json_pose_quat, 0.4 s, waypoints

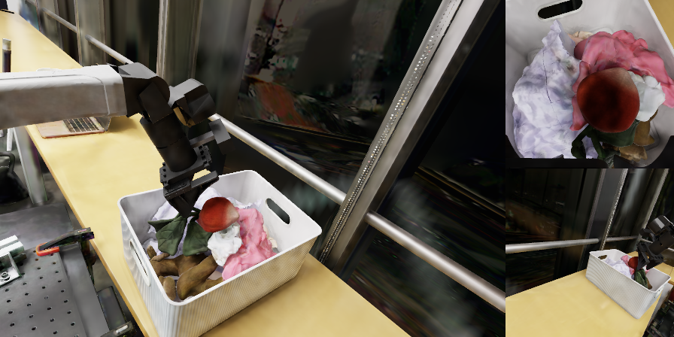R 500 3 196, 48 -18 -86, -34 -94 1, 58. Camera 281 -387 560, 62 62 -49, 77 -60 22
{"arm": {"position": [0.500, 0.003, 0.196], "rotation": [0.050, 0.950, -0.166, 0.260], "gripper": 0.058}}

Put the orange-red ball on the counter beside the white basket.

{"arm": {"position": [0.519, 0.002, 0.163], "rotation": [0.048, 0.948, -0.166, 0.268], "gripper": 0.057}}
